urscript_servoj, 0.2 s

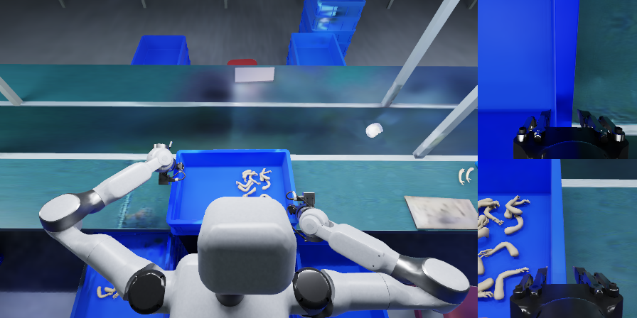R joints -160 -1 110 140 117 -22 56, 393 -272 98, 59 1 -81, 2 -100 1, 40. L joints 144 32 -103 -98 41 -36 51, 581 284 90, 42 1 -91, -2 100 1, 41. Camera -95 -22 1165, 57 0 -82, 1 -100 0
servoj([-2.7965, -0.0182, 1.9184, 2.4444, 2.0484, -0.3876, 0.9714]) # right
rq_move(140) # right
servoj([2.5169, 0.5623, -1.8022, -1.7098, 0.7228, -0.6284, 0.8851]) # left
rq_move(136) # left

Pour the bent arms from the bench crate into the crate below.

servoj([-2.8096, -0.0249, 1.9057, 2.4363, 2.0286, -0.3722, 0.9623]) # right
servoj([2.5289, 0.5657, -1.7983, -1.7062, 0.7342, -0.6166, 0.8758]) # left
rq_move(139) # left
